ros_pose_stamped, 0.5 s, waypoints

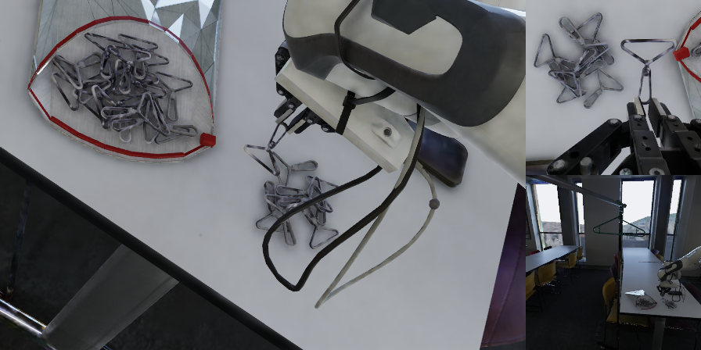R 671 -262 85, 7 -3 -100, 67 75 2, 12. Camera 302 210 696, 38 -52 -76, -22 -85 47
pose: {position: {x: 0.6712, y: -0.2623, z: 0.0852}, orientation: {x: 0.356, y: 0.934, z: -0.003, w: 0.040}}
gripper: {position: 0.0123}

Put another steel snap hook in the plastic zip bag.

pose: {position: {x: 0.7219, y: -0.1234, z: 0.0884}, orientation: {x: 0.527, y: 0.835, z: 0.058, w: 0.146}}
gripper: {position: 0.0002}
